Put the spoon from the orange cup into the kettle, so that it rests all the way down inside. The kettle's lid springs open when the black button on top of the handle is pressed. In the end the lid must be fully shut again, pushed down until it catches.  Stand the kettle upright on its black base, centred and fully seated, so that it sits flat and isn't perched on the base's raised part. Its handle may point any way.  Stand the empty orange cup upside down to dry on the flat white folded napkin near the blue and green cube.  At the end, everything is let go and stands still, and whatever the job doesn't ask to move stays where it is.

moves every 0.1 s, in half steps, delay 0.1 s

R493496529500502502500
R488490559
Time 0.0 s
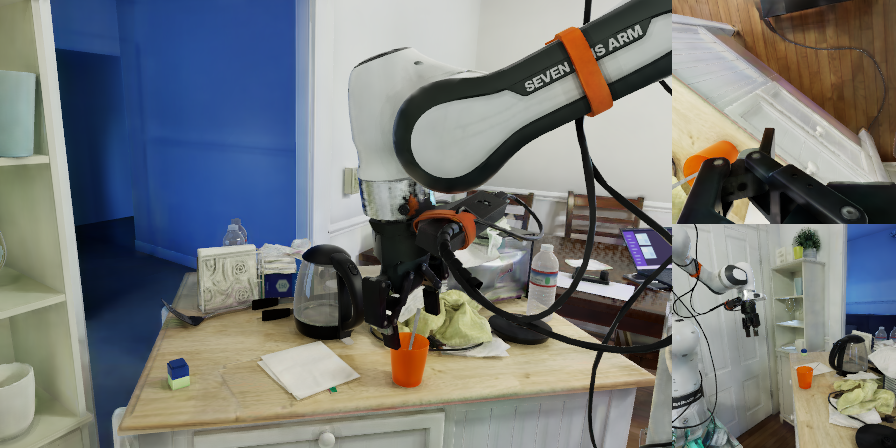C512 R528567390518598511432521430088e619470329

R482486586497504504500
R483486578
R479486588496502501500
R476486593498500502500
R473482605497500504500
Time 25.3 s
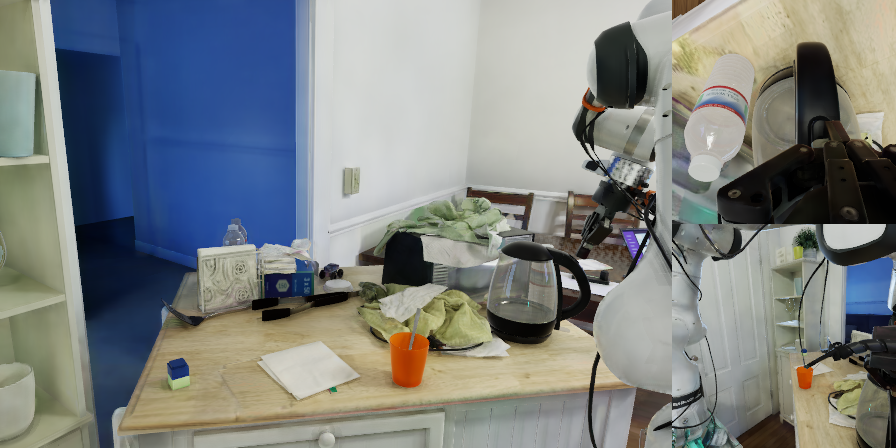C512 R640570499468594507470497405001e606477393

R499524516508498501500
R499524516508496499500
R501520516508496499500
R501518516508496499500
R502518514506496499500
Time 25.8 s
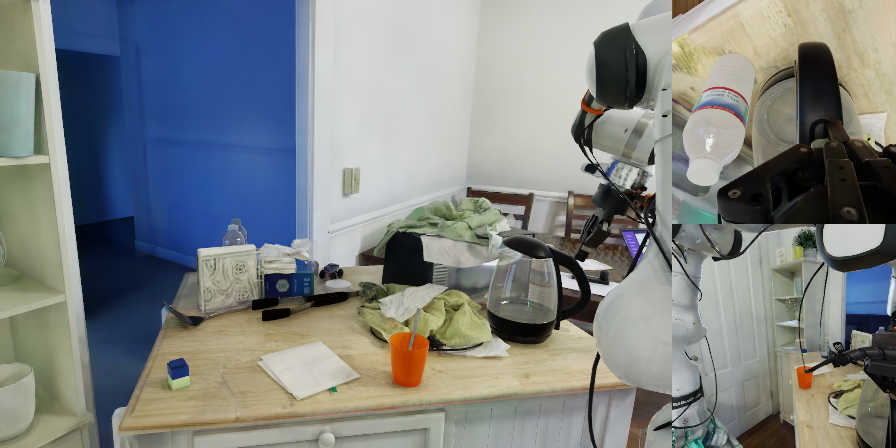C512 R639572500467594508469497405001e606477393

R502516514506496499500
R502516514506496499500
R502516514506496499500
R500516514506498501500
R496514510
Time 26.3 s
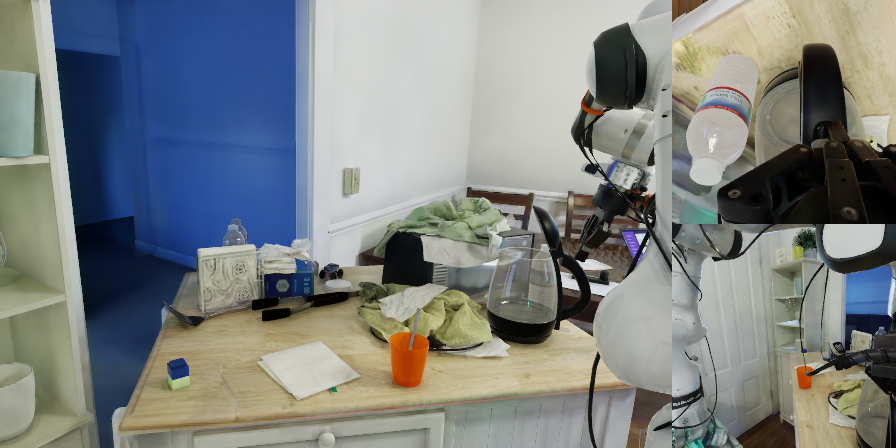C512 R640572500468594509470499405001e606477393

R497514508
R495514507
R495514505
R495514505
R495514505
R495514505
R495514505
R495514505
R495514505
R495514505
R507472493500504500536
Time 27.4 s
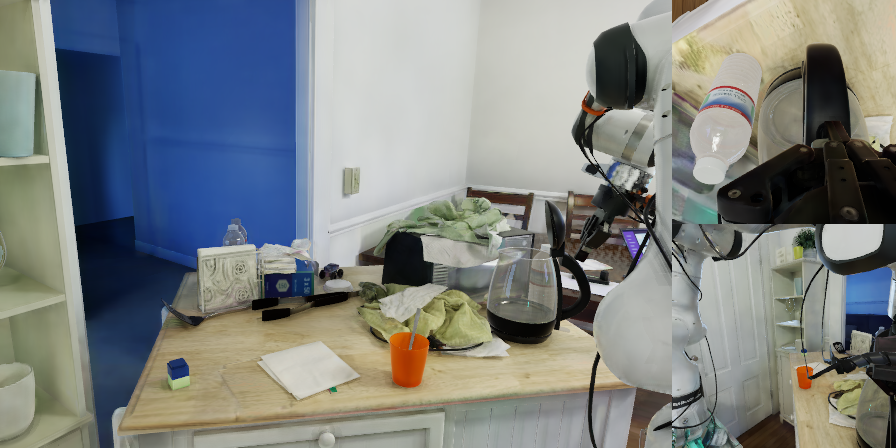C512 R640572501468594510470500404001e606476392

R522432479498508498536
R510422453495520493533
R498416427492532489524
R487428421491530490516
R473440408492536489507
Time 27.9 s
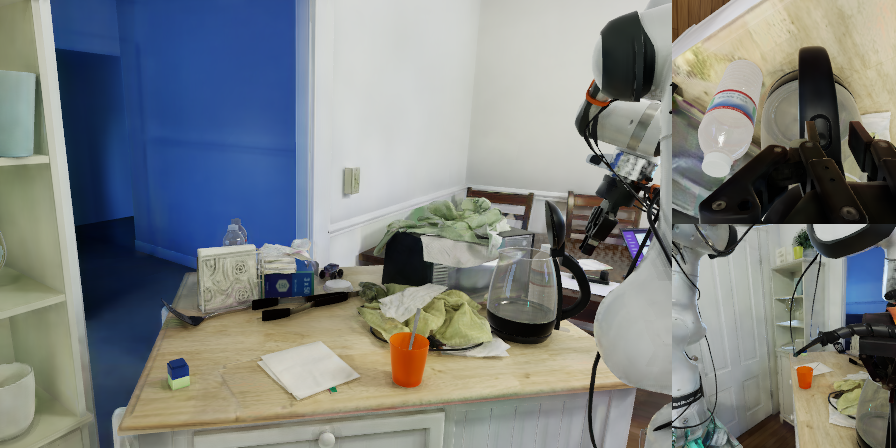C512 R641564497472595511462499408037e605473386

R470450402492540487500
R476460411492536487500
R467462407494538487500
R461462406494542487500
R466468421496536489500
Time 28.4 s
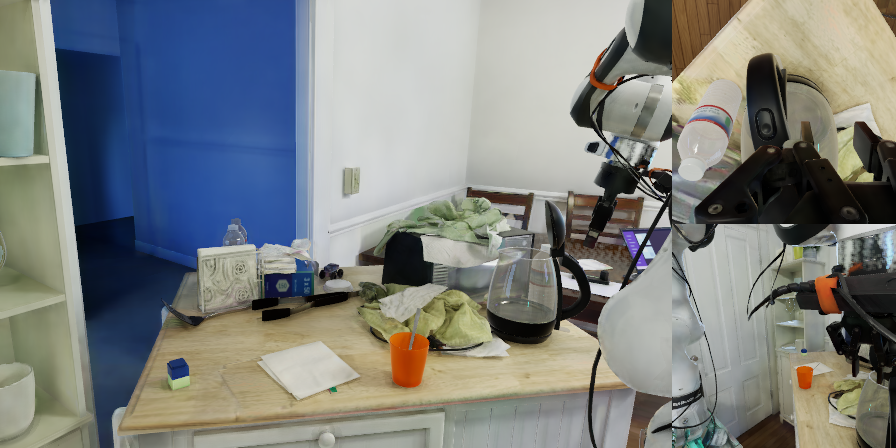C512 R635559484482598510443498418036e604467369

R453470427496538489500
R442472432494544489500
R455478444496538489500
R443482452496538489500
R438486455496540489500
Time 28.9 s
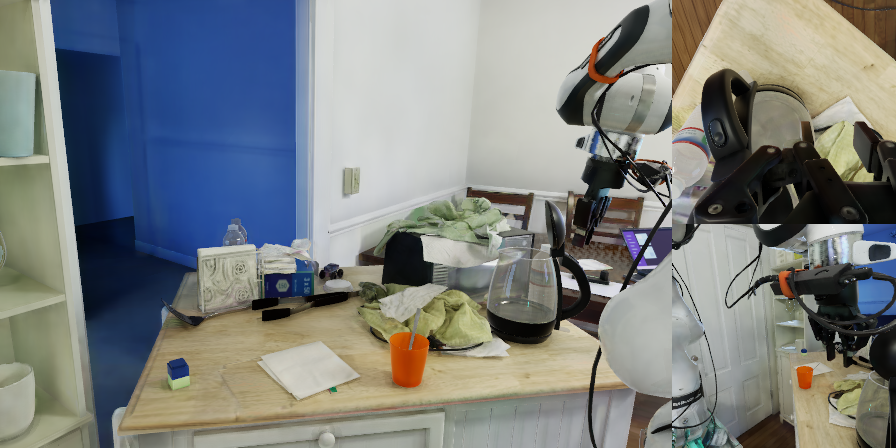C512 R624556475488599509427497432036e604465355

R443488462495538491500
R436492467495538491500
R432494472495540491500
R431496476495540491500
R426496480496542489500
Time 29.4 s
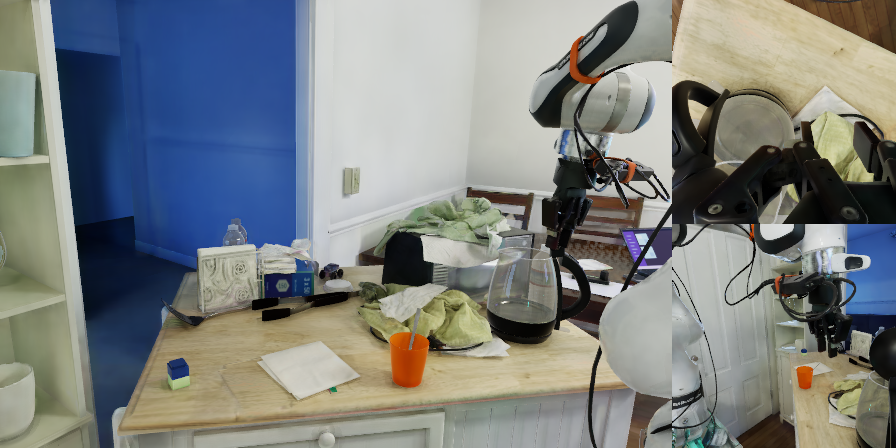C512 R610557470491599506415496447036e603464350

R426498482496542489500
R428496482496542489500
R428498484497542491500
R428498484497542491500
R432500485497540491500
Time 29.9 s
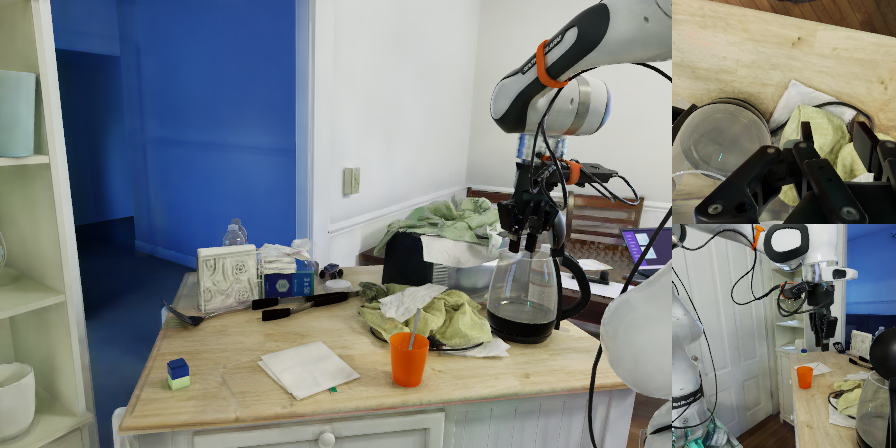C512 R590559468495600503405496469036e600464349

R429502486497540491500
R427506488497542491500
R427510490497542493500
R424514494497542493500
R424518496499542496500
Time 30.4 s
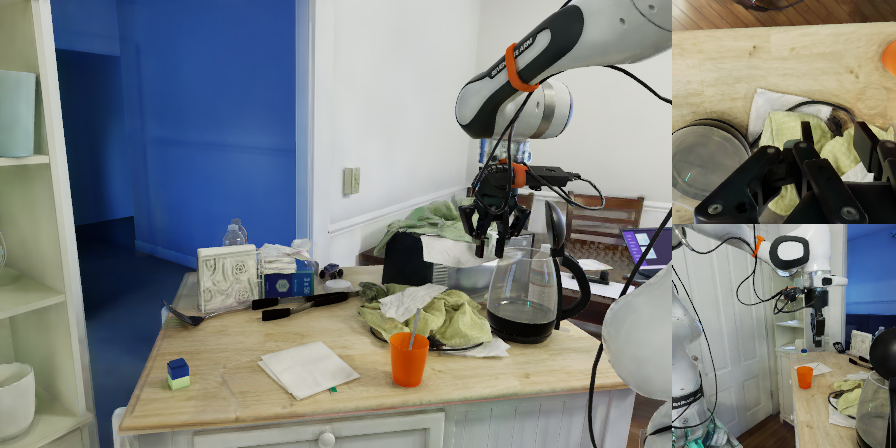C512 R575561465498600501401498489036e598464350

R419520497499544496500
R445512501499534496500
R443514501500534498500
R441514502500536498500
R433516503500538498500
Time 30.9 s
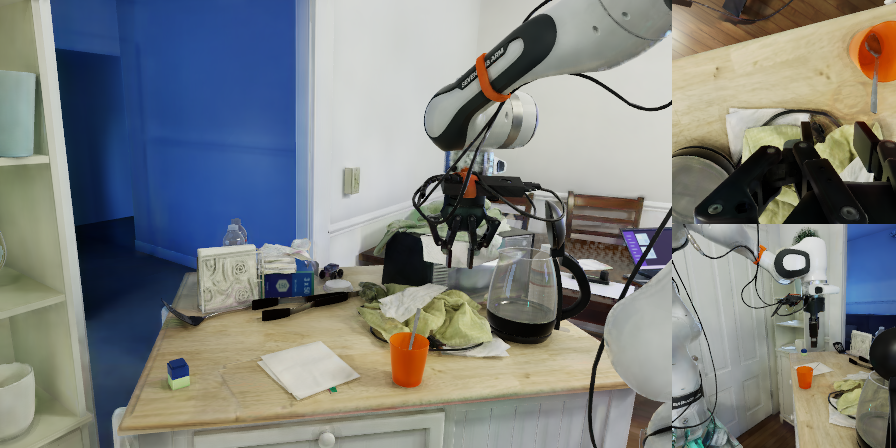C512 R559566463499600500401499510036e595464353

R443512503500530498500
R446510505500528498500
R456506509500526500500
R462502510500526500500
R466500511500522500500
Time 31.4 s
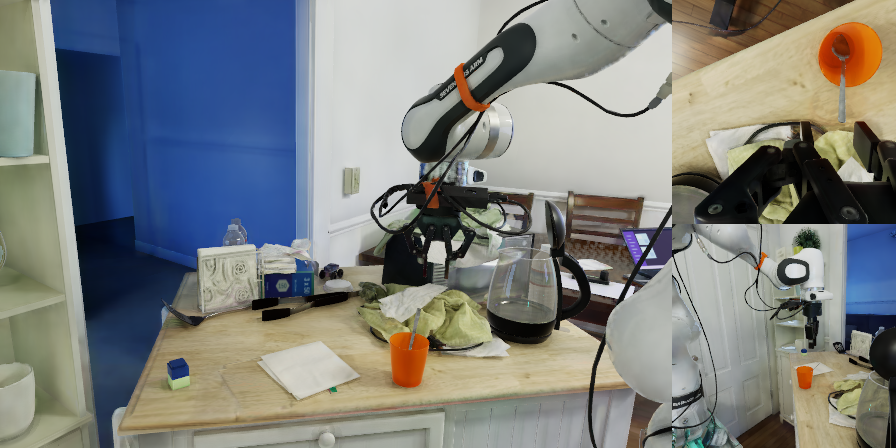C512 R549571461500600500403500524036e593465356

R472498512500520498500
R476496512500518498500
R480496513500516498500
R482496511502514498500
R482494511502514498500
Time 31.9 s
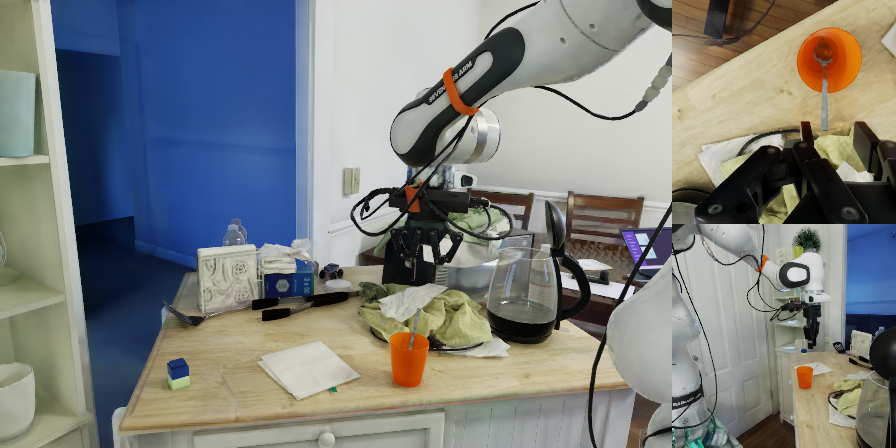C512 R544572461499600500405500531036e591465358

R482494511502514498500
R488492510500512498500
R494490511500510498500
R500490512500508498500
R502488512500508498500
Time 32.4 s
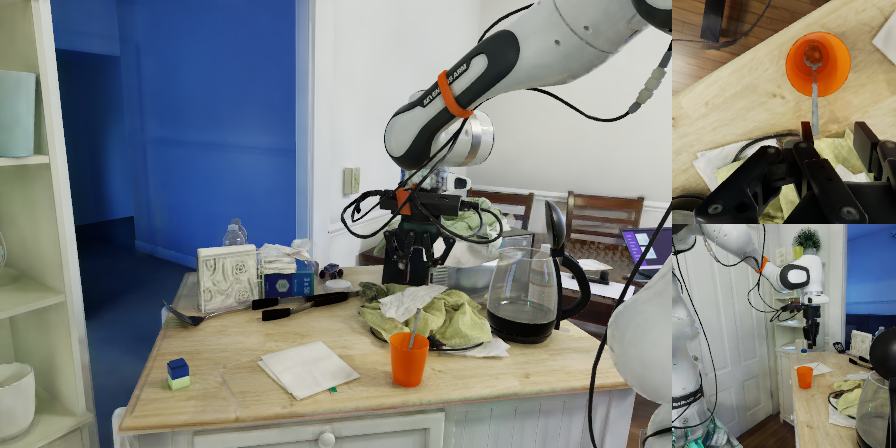C512 R541573461499600500406499534036e591465359

R502488512500508498500
R504490511500506498500
R505494507
R508496501
R510498500
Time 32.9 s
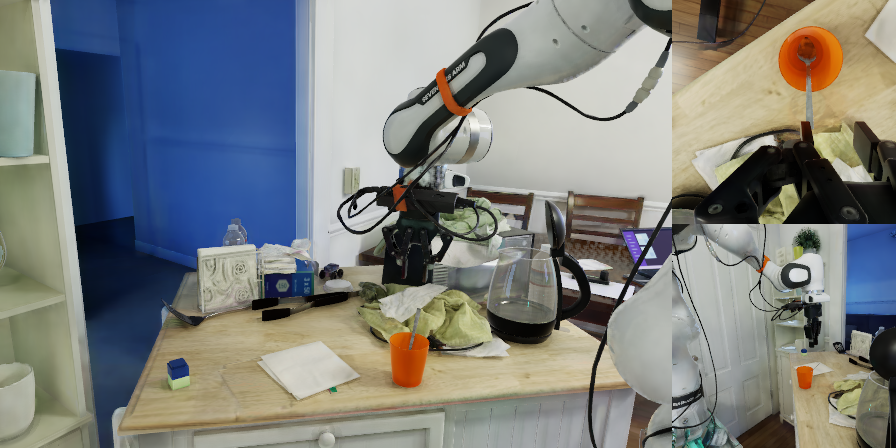C512 R540572463499600501407498537036e590465360

R510498500
R508500499
R506500501
hold
hold
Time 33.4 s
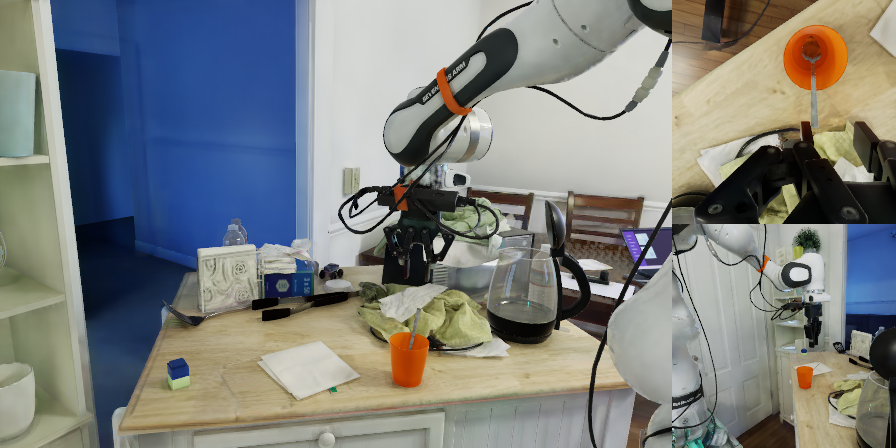C512 R541572463500600500407500537036e590465360

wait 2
R503528507507500497494
R508558515513502494494
R507572519517504495500
R503590517517504497500
R502594514517502497500
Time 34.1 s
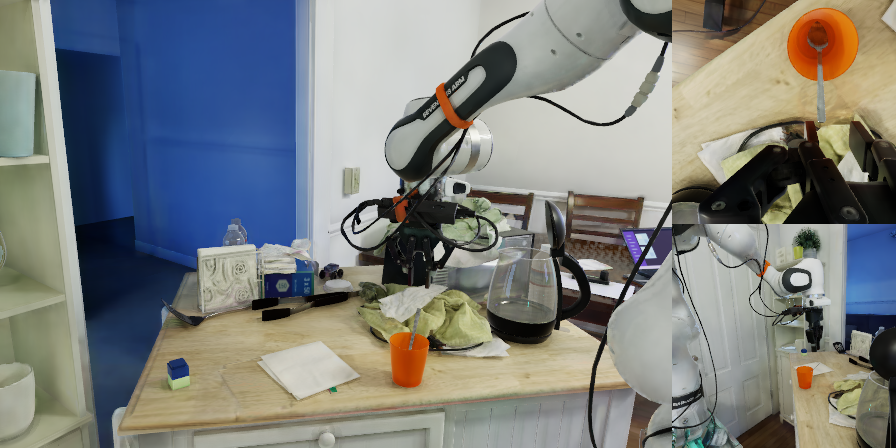C512 R543578465503600505408501538030e590466363

R499586508514502498500
R495576503510500500500
R492564499506500501500
R492556499
R492538499506500503471
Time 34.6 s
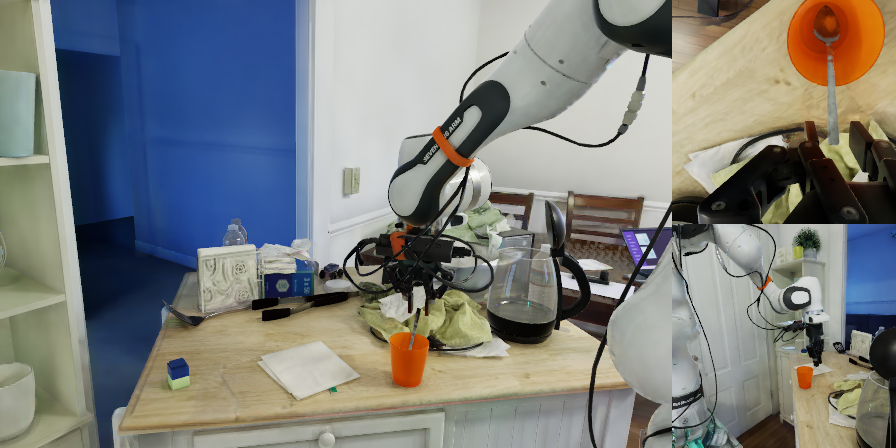C512 R544592467506599509408502539030e588467369

R492524497506500503471
R494512497505500505473
R495504495506500503483
R495502495504500503491
R495502495504500503492
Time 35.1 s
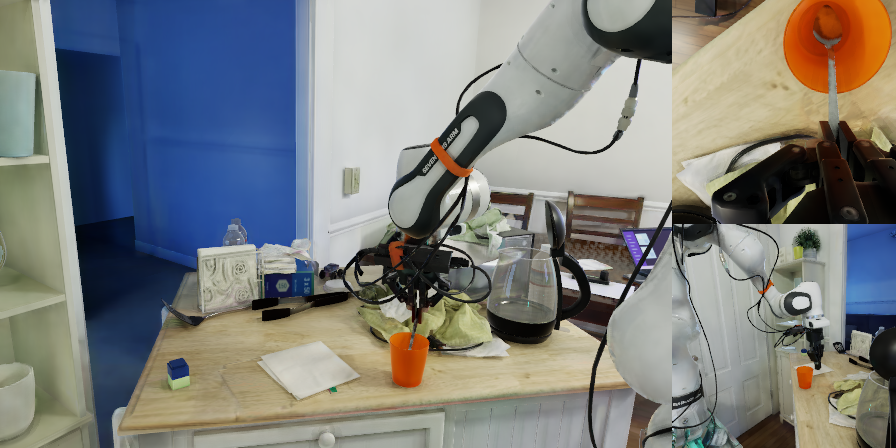C512 R544596467506599510408502539009e587468372

R497502495504500503492
R497500493
R501500494
R501500492
R503500494
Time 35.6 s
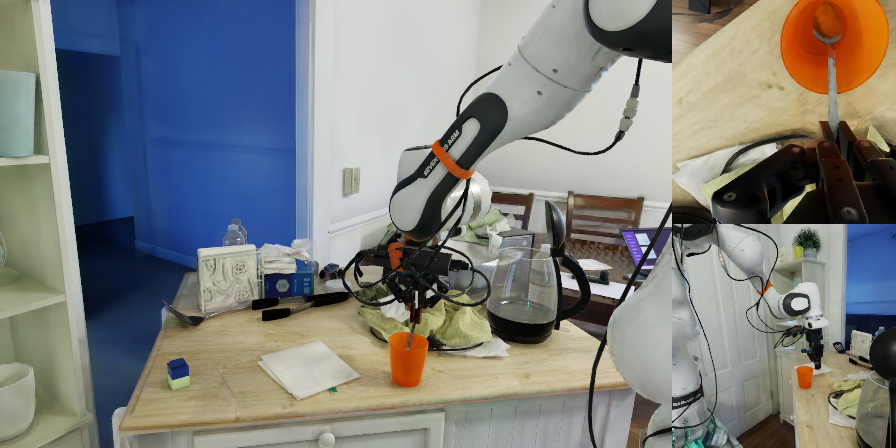C512 R543596467505599512408500539009e587467371

R503452496
R502404498
R502358498
R500326498
R502314498
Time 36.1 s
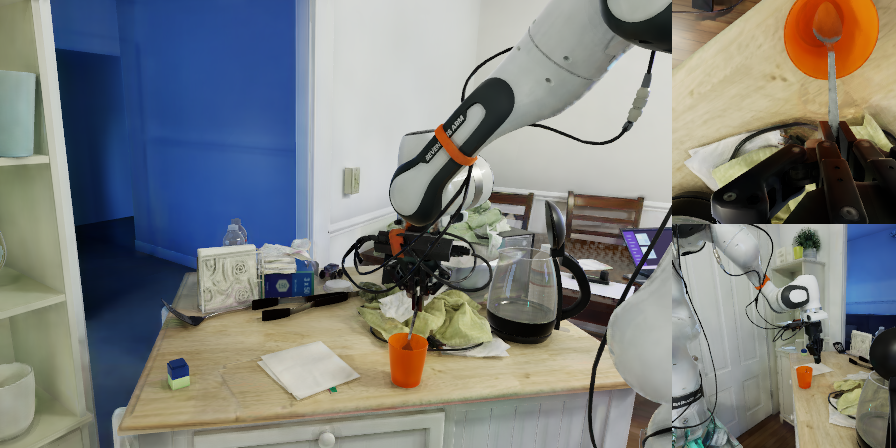C512 R544583467506599513409500541009e589466364

R507318497495496503492
R526330504495494503492
R546342514493494505492
R540392515493494505492
R524436512491494505492
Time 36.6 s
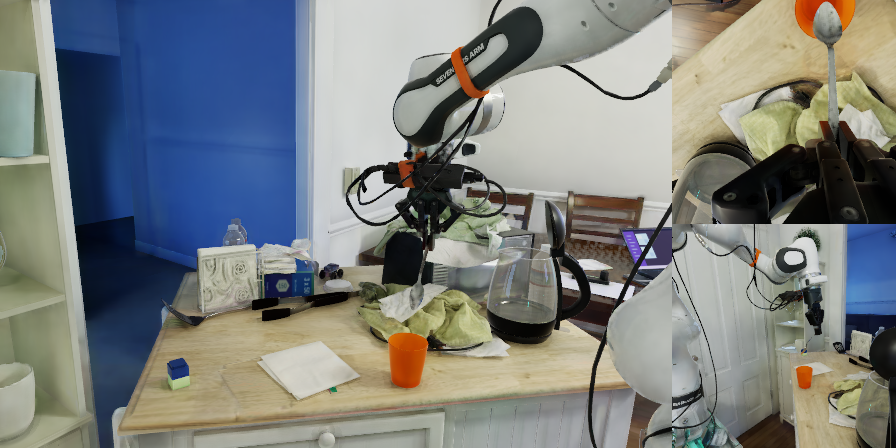C512 R550553468507599515409500542009e593464352

R505474505491492505492
R494492501491492505492
R491494503491492505492
R491494503491494505492
R493492505493494503492
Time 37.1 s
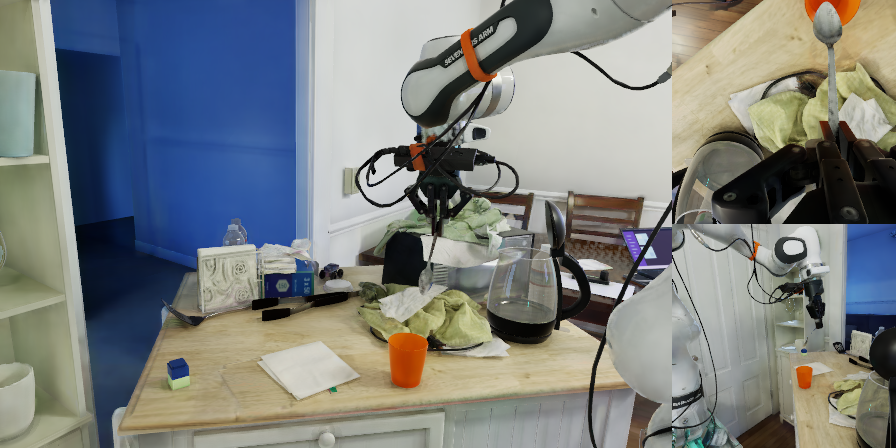C512 R551550468506599513409500541009e594464350

R493494507495496503492
R495496507
R495500503
hold
R496500497
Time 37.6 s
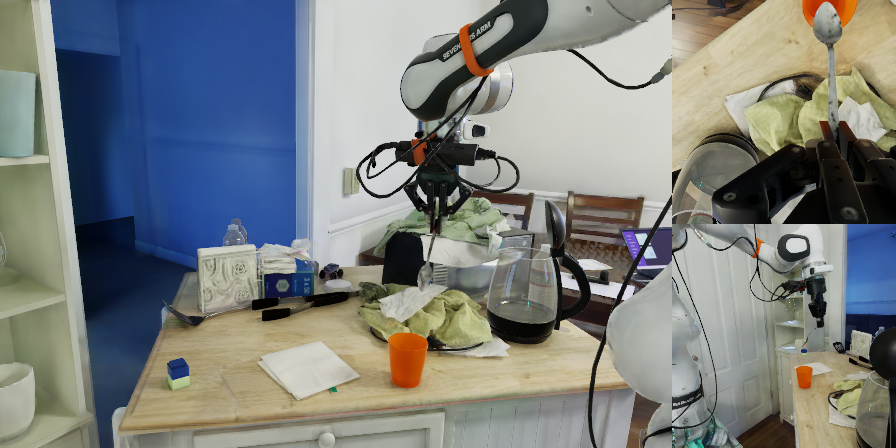C512 R551550470504599511408500539009e594464352

R499500496
hold
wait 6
R525484510505508497492
R549470522509516495492
R570456532511522494492
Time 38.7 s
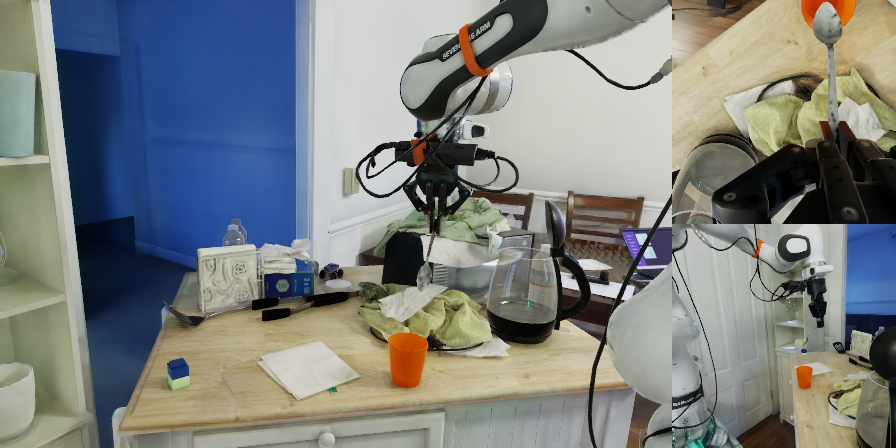C512 R551549470504599511408500540009e594464352

R564460529511520492492
R570460532512520490492
R573460536512522488492
R580456542514526488492
R565464535510522489492
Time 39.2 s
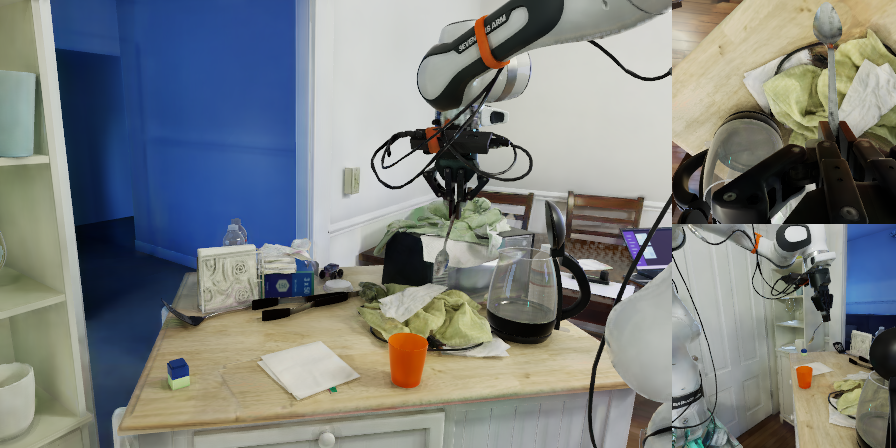C512 R562542475509598517413499550009e595464350

R571466536512522488492
R575468539514524486492
R586468545517526485492
R567474535514520486492
R570478540517522485492
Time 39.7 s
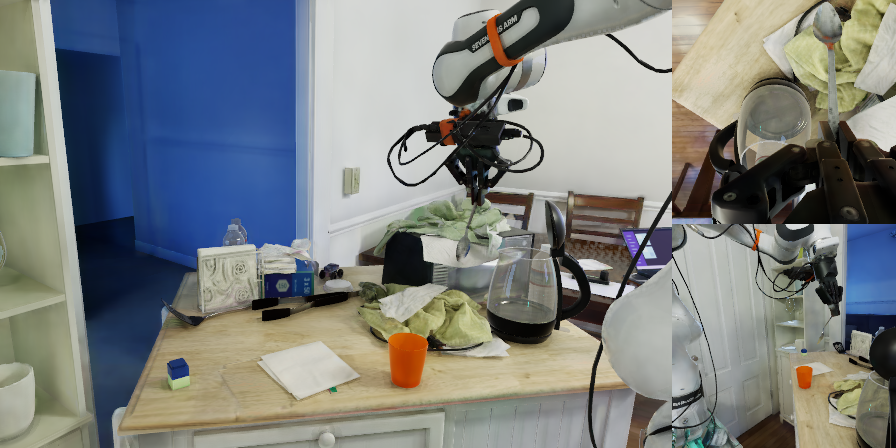C512 R577536481518596522421500562009e596464350

R573480547519524483492
R580480554521526481492
R583486564521524481492
R581490574519524483492
R580496582519522483492
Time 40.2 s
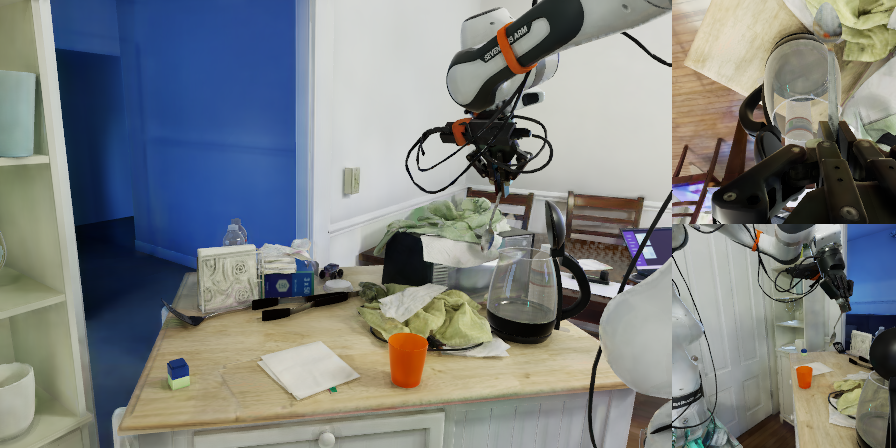C512 R589533486530592527430501572009e596464351

R559500573514516486492
R554506580514514488492
R552508588512514490492
R555508594512514488492
R547508585512510490492
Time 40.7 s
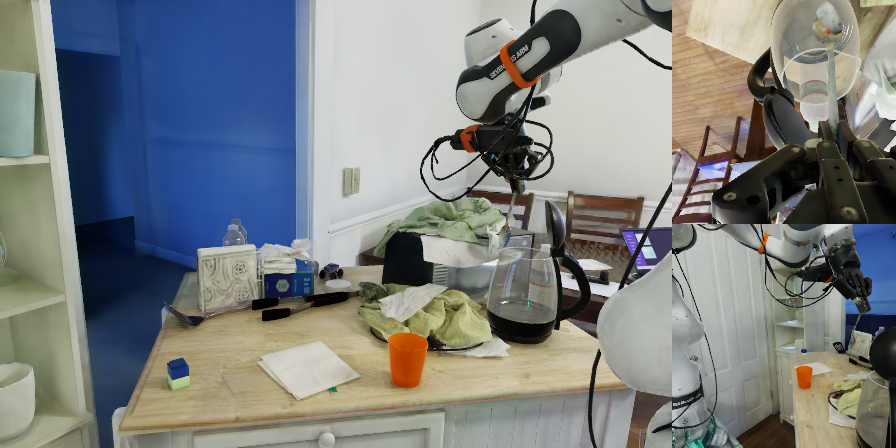C512 R602532497540587529439501579009e595465359

R539510581510508491492
R532510574509506493492
R529506570509506493492
R528506563509506493492
R523506557507504495492
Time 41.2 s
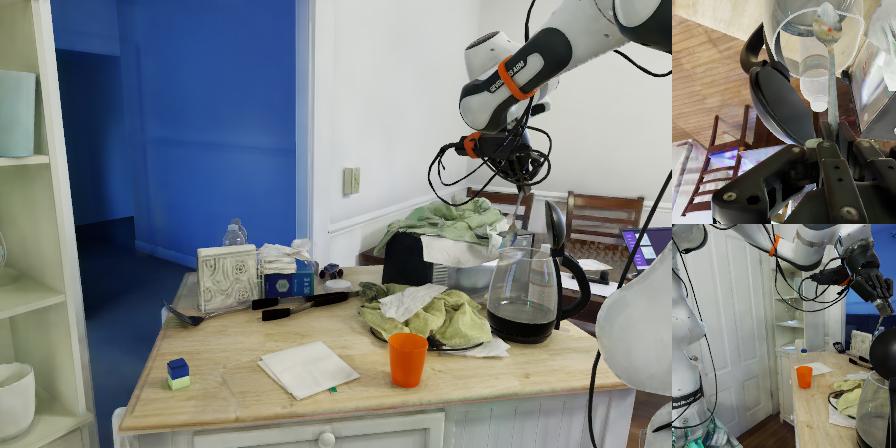C512 R608534506545584530443501582009e595466367

R520506552507502495492
R517504547507502495492
R515504545507502495492
R515504543507502497492
R515504543507502497492
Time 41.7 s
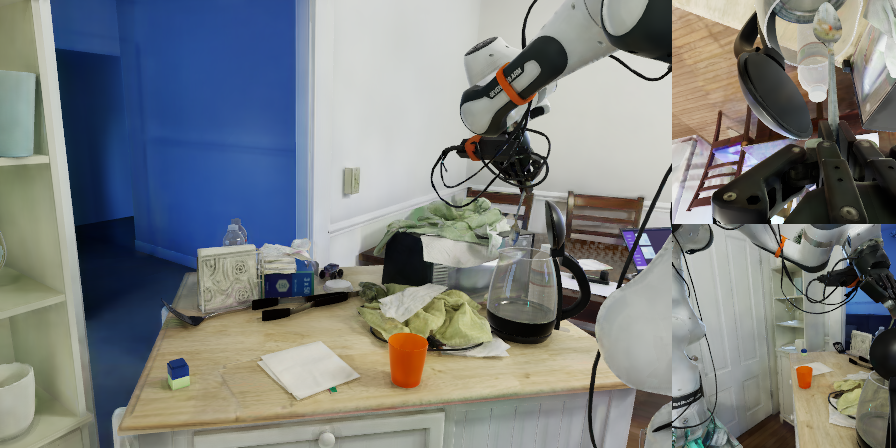C512 R611535510547583529445501584009e595467371

R514504539507500497492
R511504534507500497492
R505502529505500497492
R504502525505500497492
R504502525505500497492
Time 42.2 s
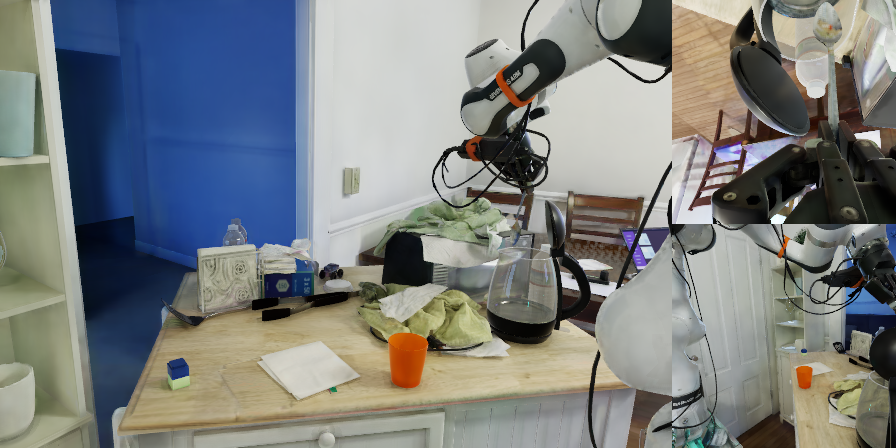C512 R612535512547583529446501584009e595468374

R504502523
R503504521
R500504514
R499502508
hold
